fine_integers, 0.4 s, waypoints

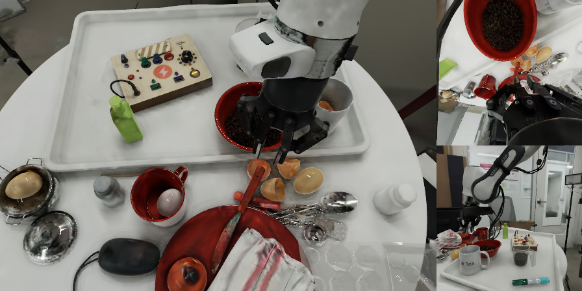R 798 46 125, 30 -12 -95, 42 91 2, 28. Camera 994 -33 546, -45 0 -89, 1 100 0
79762,4645,12492,6132,27534,-763,2797

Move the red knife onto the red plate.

82263,2808,10823,6668,27327,-443,2770
